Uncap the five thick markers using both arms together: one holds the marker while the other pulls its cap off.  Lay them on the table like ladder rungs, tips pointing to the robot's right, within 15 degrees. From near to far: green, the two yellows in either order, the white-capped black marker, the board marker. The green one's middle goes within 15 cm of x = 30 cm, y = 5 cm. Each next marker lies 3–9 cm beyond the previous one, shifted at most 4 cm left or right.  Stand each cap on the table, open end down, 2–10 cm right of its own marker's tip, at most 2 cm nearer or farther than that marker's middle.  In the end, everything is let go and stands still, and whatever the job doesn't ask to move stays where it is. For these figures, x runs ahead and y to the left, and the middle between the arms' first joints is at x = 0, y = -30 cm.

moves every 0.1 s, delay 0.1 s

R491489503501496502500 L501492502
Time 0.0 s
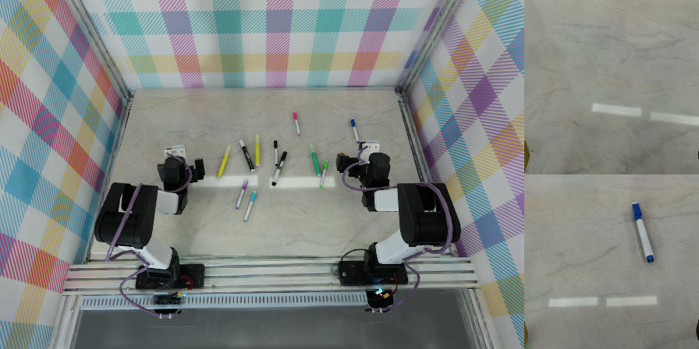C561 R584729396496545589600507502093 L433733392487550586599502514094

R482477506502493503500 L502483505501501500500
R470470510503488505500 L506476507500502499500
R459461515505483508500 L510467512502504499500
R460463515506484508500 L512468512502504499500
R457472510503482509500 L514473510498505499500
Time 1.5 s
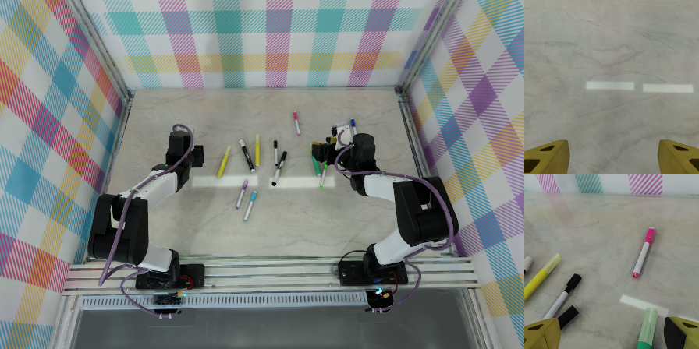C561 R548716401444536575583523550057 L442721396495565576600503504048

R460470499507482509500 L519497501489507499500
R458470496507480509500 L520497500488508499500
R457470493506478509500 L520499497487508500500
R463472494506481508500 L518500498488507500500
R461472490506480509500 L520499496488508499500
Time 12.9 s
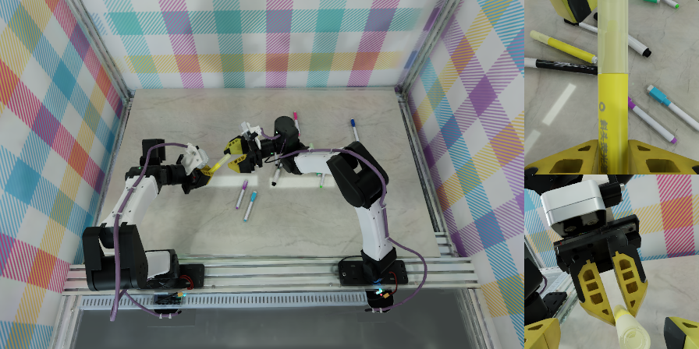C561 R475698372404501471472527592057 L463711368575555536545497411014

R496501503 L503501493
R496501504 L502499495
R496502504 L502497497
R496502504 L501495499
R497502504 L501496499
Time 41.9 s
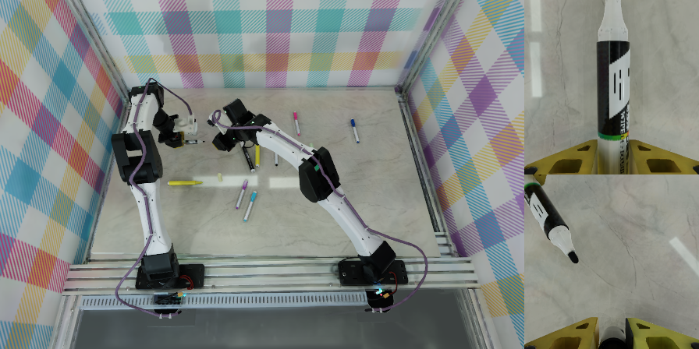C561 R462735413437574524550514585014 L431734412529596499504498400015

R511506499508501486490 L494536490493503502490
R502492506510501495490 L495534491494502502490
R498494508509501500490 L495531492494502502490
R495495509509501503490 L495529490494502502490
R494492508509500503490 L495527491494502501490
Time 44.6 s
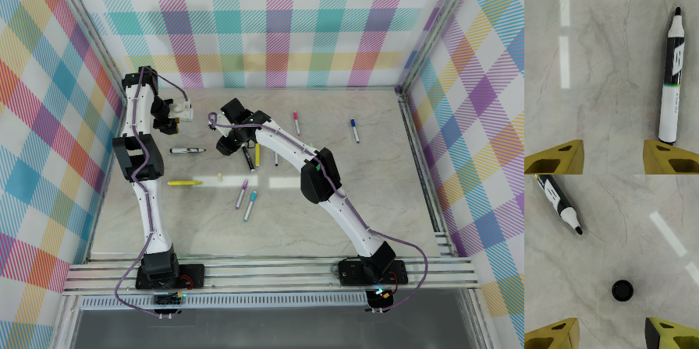C561 R469731408451583525552505586036 L428723423525596512504512401032

R525468483492502498521 L520492499494485506508
R523469485493502499510 L516492499495487506505
R515466490496502502500 L509494498496491505500
R509472494498501503500 L499502492495494503500
R507484493 L494506490494496503500
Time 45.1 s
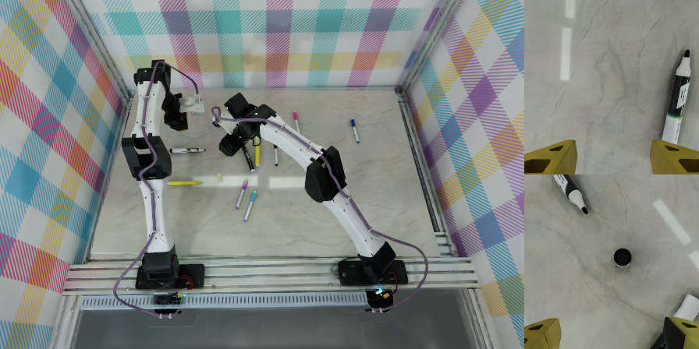C561 R473726405453586522552507585056 L435720425522596515513512402040

R506490494 L493506490494497503500
R505489495 L493503492496498503500
R505486496 L494502492496498503500
R504486496 L494502492496499503500
R505486496 L494502492496499503500
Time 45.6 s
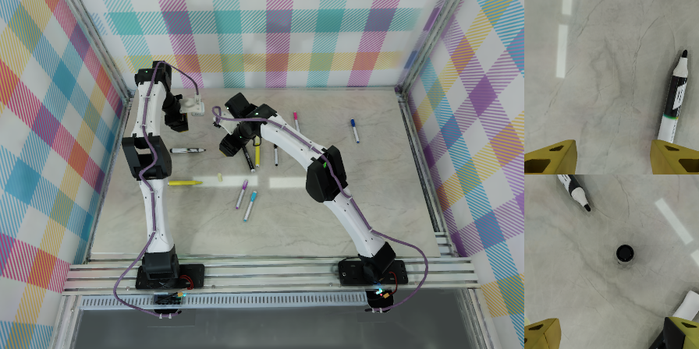C561 R474727404453586521552508585056 L435721425521597514515511402040

R505486496 L494502492496499503500
R504486496 L494502492496499503500
R504485496 L494502492496499503500
R504485496 L495502492496499502500
R504485496 L496502492496499502500
R504485496 L497501494497499501500
R504485496 L497501495
R504486496 L497501495
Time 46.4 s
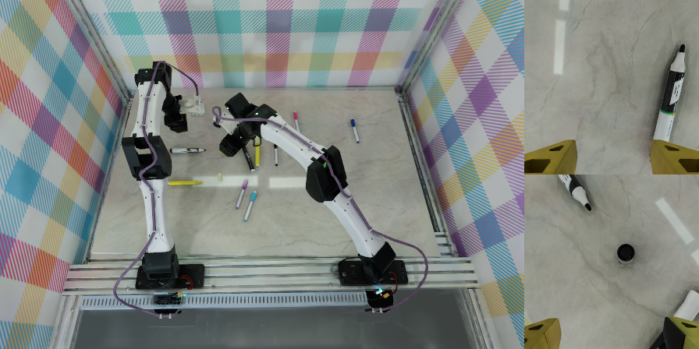C561 R474727404453586520552508585056 L435721424519597512515509402040

R505486497 L497501496
R504486497 L497501496
R504486497 L497501496
R504487497 L497501496
R504487497 L497501496
R504487497 L497501496
R504487497 L497501496
R504487497 L497501496
R507473494500501504500 L504501497497494502500
R510458490500502507500 L512500498497489503500
R510446489501501510500 L518500499497485504500
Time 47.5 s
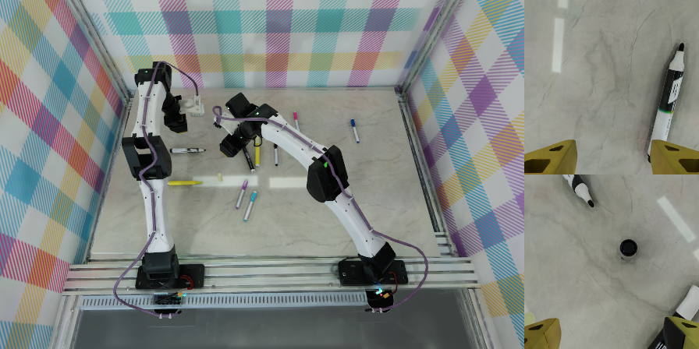C561 R475725402453586519553510585056 L434721423518598512518508402040

R509440490502501513500 L524497499498484504500
R511446488502501513500 L528492501500483504500
R514456484500501512500 L526487503503482505500
R507471489500501509500 L516485505505486504500
R506472488500500509500 L514485504506486504500
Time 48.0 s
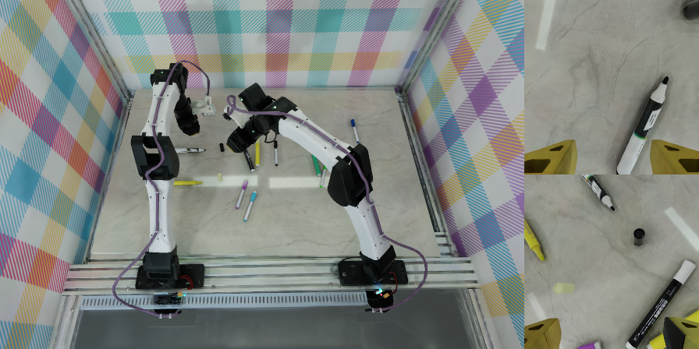C561 R483705395445581520553516583056 L443722421510599509537504407040

R509472485500500510500 L515486505506484504500
R516470479499500510500 L519486504506482504500
R511471487501500510500 L518487507506487503500
R510467487503500512500 L519487505507487503500
R512472483502500512500 L518487504507485503500
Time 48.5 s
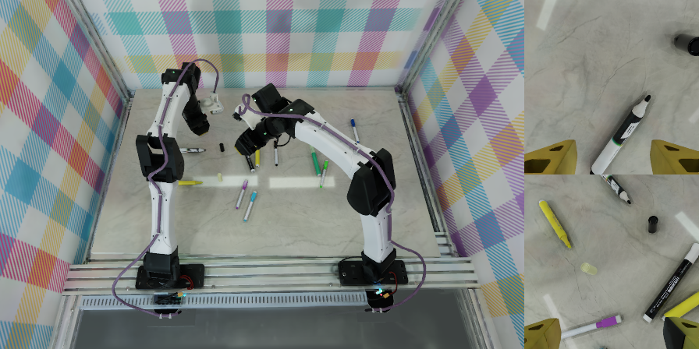C561 R488696387438576519551521583056 L449721420505599510552506415040

R518476475500499511500 L520485503508483503500
R510477484501499510500 L517485506508487502500
R510476484502499511500 L517485505509487502500
R512480481502499511500 L516486504509485502500
R520485473500499511500 L519486502510483503500
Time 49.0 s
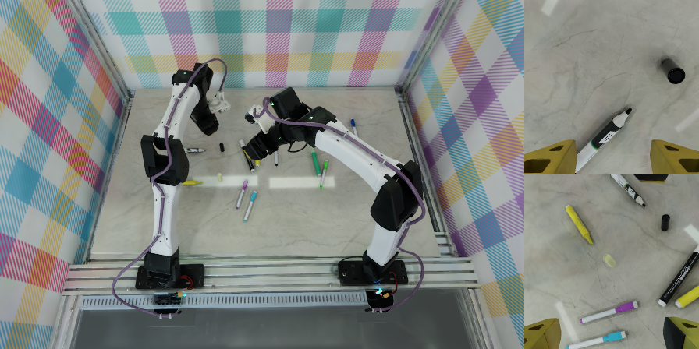C561 R495691378433572518549526583056 L454719418500599513565510424040

R512484482501500510500 L517486505509487502500
R511483482502499511500 L518485505510487502500
R512487479502499511500 L517485504511485501500
R519494471501499511500 L518485503512483502500
R513491480501499510500 L516484504511487501500
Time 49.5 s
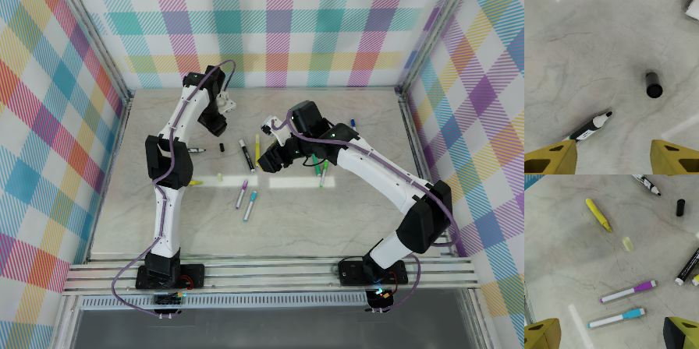C561 R505689364427566516547532583056 L461718415493598517578516439040

R511490481502498511500 L517484505512487501500
R512495481502498511500 L516486503512485500500
R518504472501498510500 L517486501512483501500
R512498480501498509500 L515486504511487500500
R510497481503498510500 L516486504512487500500
